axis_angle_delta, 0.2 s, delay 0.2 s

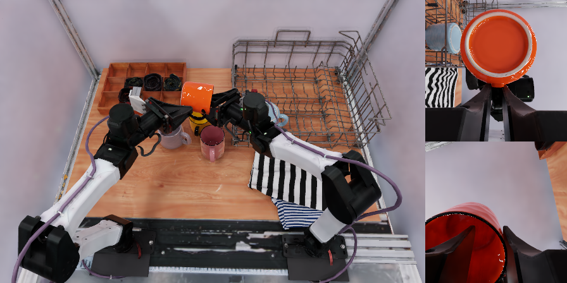R 362 58 275, 64 75 -13, -26 6 -97, 35. L 312 94 308, 74 -67 -9, 2 -11 99, 13. Camera -166 -1 948, 50 3 -86, 2 -100 -2

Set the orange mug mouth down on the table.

right position: 0.2 -0.2 -0.5; rotation: -0.70 -0.35 -0.62 1.6
left position: 0.2 0.0 0.7; rotation: -0.93 0.31 0.19 3.3; gripper: 0.0
